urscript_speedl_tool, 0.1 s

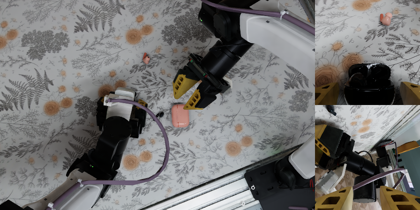R 61 618 136, -60 51 -62, 57 -28 -77, 29. L -76 741 160, 13 55 83, 99 0 -16, 65. Camera 762, 1 98 20, 100 -1 0

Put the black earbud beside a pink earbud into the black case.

speedl(in_tool([0.000, 0.000, 0.000, 0.00, 0.00, 0.00]), a=5) # right
rq_move(175) # right
speedl(in_tool([0.025, 0.002, -0.037, 0.00, 0.00, 0.00]), a=5) # left
rq_move(77) # left
